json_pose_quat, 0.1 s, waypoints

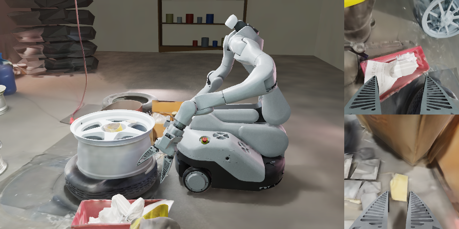R 481 -347 24, 49 -5 -87, -10 -99 0, 50. L 378 626 369, 49 24 -84, 87 -24 44, 118. Camera 109 1775 1073, 14 -93 -34, -99 -15 0
{"right": {"position": [0.481, -0.347, 0.024], "rotation": [0.013, 0.966, -0.050, 0.254], "gripper": 0.050}, "left": {"position": [0.378, 0.626, 0.369], "rotation": [0.068, 0.738, 0.613, 0.276], "gripper": 0.118}}

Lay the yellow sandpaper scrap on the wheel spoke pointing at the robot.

{"right": {"position": [0.484, -0.347, 0.025], "rotation": [0.013, 0.965, -0.048, 0.257]}, "left": {"position": [0.378, 0.625, 0.370], "rotation": [0.068, 0.738, 0.614, 0.272], "gripper": 0.120}}
